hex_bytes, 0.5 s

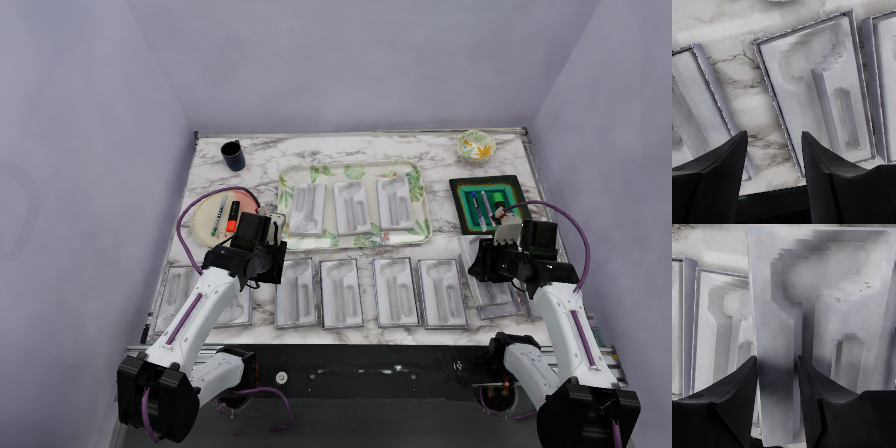R 322 863 381, -29 76 57, 96 23 18, 32. L -193 853 375, 10 88 47, 98 0 -20, 45. Camera 962, -3 86 51, 100 3 0

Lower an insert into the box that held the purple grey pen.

70D86A88C7347A4794BEF800800800800800800765
